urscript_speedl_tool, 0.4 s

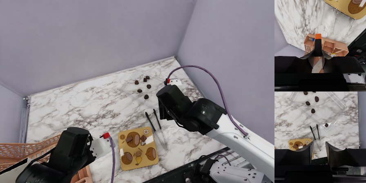R 132 536 231, -7 78 63, 99 -1 12, 44. L -218 543 57, -1 92 40, 50 35 -79, 28. Camera 756, 0 85 52, 100 1 0

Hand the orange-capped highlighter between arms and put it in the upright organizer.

speedl(in_tool([-0.002, 0.002, 0.002, -0.01, 0.00, -0.01]), a=5) # right
rq_move(125) # right
speedl(in_tool([-0.086, 0.033, 0.016, -0.23, -0.24, 0.06]), a=5) # left
rq_move(255) # left
